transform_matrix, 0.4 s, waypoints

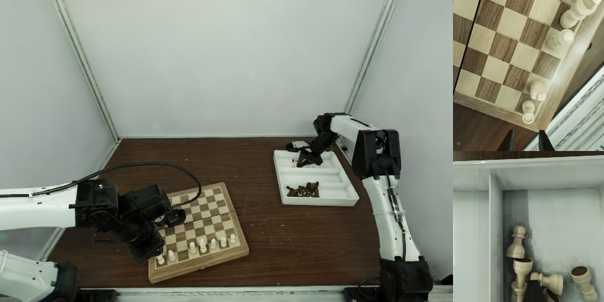R 500 -308 26, 2 48 -88, 100 -6 -2, 0. L 103 192 100, 14 -18 -97, -79 -61 0, 22. Camera -177 6 656, 78 0 -63, -1 -100 -1
right matrix: 0.062 0.998 0.015 0.500 0.876 -0.062 0.478 -0.308 0.478 -0.017 -0.878 0.026; gripper: 0.000
left matrix: 0.598 -0.789 0.140 0.103 -0.768 -0.614 -0.183 0.192 0.230 0.001 -0.973 0.100; gripper: 0.022

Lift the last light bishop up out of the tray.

right matrix: 0.056 0.997 0.049 0.504 0.905 -0.072 0.418 -0.310 0.421 0.021 -0.907 0.048
